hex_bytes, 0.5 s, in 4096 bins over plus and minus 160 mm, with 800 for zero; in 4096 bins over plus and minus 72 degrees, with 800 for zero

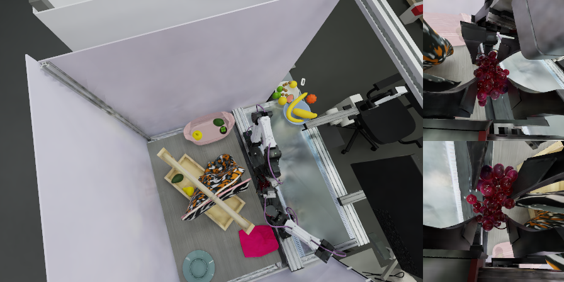R 322 1230 74, 0 88 -48, -91 -20 -36, 71. L 339 1222 12, -4 15 99, 99 -15 6, 65. Camera 1432, 0 97 23, 100 0 0

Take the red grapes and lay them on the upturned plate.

7F97FB7F68037FC8050007E68088017FD7F67EDB4A
